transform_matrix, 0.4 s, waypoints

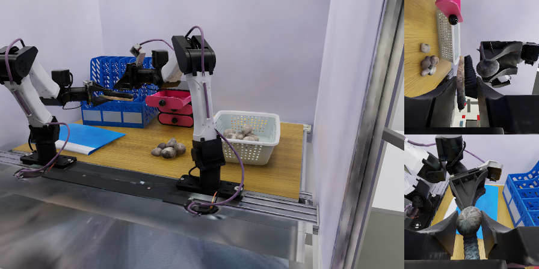R 255 147 250, -13 99 0, 99 13 -4, 38. L 246 190 205, 58 -82 -3, 3 -1 100, 33. Camera -763 -522 493, 89 28 -36, 31 -95 0
right matrix: 0.038 0.991 -0.128 0.255 0.000 0.128 0.992 0.147 0.999 -0.038 0.005 0.250; gripper: 0.038
left matrix: 0.816 0.027 0.578 0.246 0.578 -0.012 -0.816 0.190 -0.015 1.000 -0.025 0.205; gripper: 0.033

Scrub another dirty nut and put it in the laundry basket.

right matrix: 0.098 0.989 -0.113 0.254 0.057 0.107 0.993 0.132 0.994 -0.103 -0.046 0.217; gripper: 0.000
left matrix: 0.818 0.023 0.575 0.245 0.575 -0.014 -0.818 0.189 -0.011 1.000 -0.025 0.205; gripper: 0.000
